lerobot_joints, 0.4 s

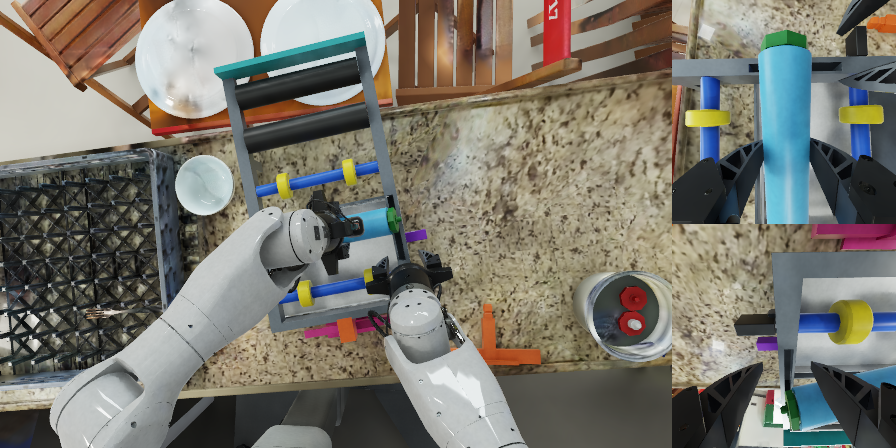R joints -114 56 97 -124 -30 -19 17, 417 -218 134, 40 8 -91, -20 98 0, 59. L joints 143 102 -124 -70 -111 34 -40, 462 -102 127, 5 -23 -97, -98 -20 0, 52. Camera 476 -204 1101, 0 12 -99, 1 -99 -12
{"right_j1.pos": -114.0, "right_j2.pos": 55.9, "right_j3.pos": 97.1, "right_j4.pos": -124.4, "right_j5.pos": -30.2, "right_j6.pos": -18.9, "right_j7.pos": 17.5, "right_grip.pos": 66, "left_j1.pos": 143.0, "left_j2.pos": 101.6, "left_j3.pos": -124.2, "left_j4.pos": -69.5, "left_j5.pos": -111.3, "left_j6.pos": 34.1, "left_j7.pos": -39.5, "left_grip.pos": 58}

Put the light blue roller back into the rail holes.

{"right_j1.pos": -114.0, "right_j2.pos": 56.0, "right_j3.pos": 97.2, "right_j4.pos": -124.4, "right_j5.pos": -30.2, "right_j6.pos": -18.9, "right_j7.pos": 17.4, "right_grip.pos": 66, "left_j1.pos": 143.5, "left_j2.pos": 101.5, "left_j3.pos": -124.1, "left_j4.pos": -69.6, "left_j5.pos": -111.2, "left_j6.pos": 33.4, "left_j7.pos": -39.1, "left_grip.pos": 12}
